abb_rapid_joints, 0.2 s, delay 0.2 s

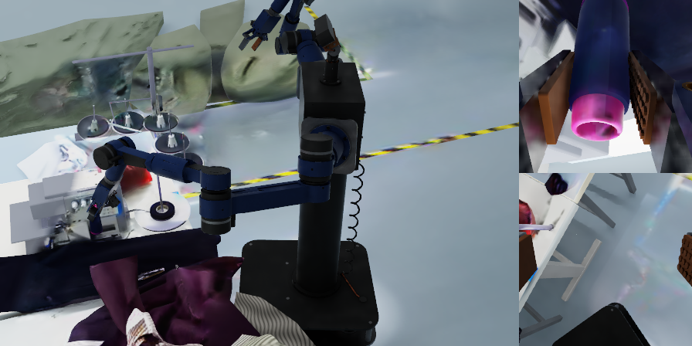R joints 98 -42 -148 -56 -145 -81, 246 -513 463, 56 -4 -83, -55 -76 -34, 75. L joints -1 47 -62 81 -53 -18, 696 257 235, 45 -19 -87, 31 95 -5, 29. Torso joints 0. Base. Camera 147 1747 1417, 2 -83 -56, -100 -2 0
T_ROB_R: MoveAbsJ [98.0,-41.5,-148.3,-56.5,-145.2,-81.3], vmax, fine, tool0;
T_ROB_R: g_MoveTo 75.4;
T_ROB_L: MoveAbsJ [-1.0,47.1,-62.5,81.1,-52.7,-17.9], vmax, fine, tool0;
T_ROB_L: g_MoveTo 28.9;
Set_torso [0.1];
Set_base [0.0,0.0,0.0];

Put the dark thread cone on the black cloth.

T_ROB_L: MoveAbsJ [2.0,58.4,-50.6,94.0,-55.2,-44.9], vmax, fine, tool0;
T_ROB_L: g_MoveTo 18.7;
